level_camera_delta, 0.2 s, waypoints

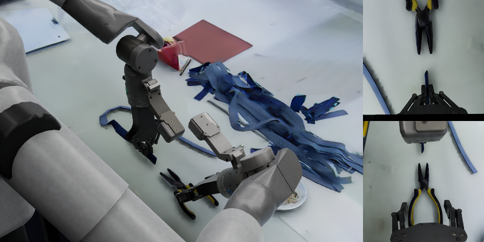R 29 827 802, -43 71 56, 79 0 61, 71. L -79 851 943, 5 100 -8, -79 -1 -61, 5. Camera 871, 0 63 78, 100 0 0

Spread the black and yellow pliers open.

R498499503500501500501 L505503495500500500495
